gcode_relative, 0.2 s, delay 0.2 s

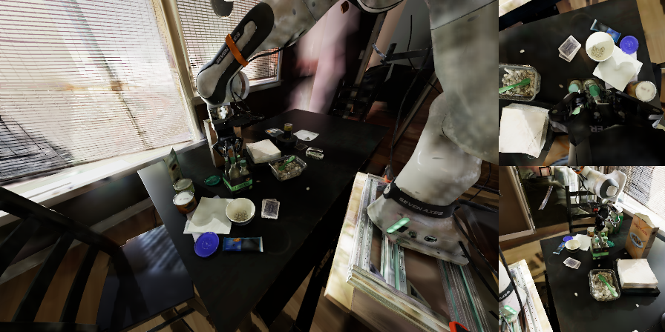R 575 135 188, -29 12 -95, 42 91 -2, 26. Camera 193 497 541, 50 -63 -59, -80 -60 -4

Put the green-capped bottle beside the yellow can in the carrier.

G91 G1 X-0.1 Y0.0 Z-5.5 A0.0 B0.0 C0.0 S0.0
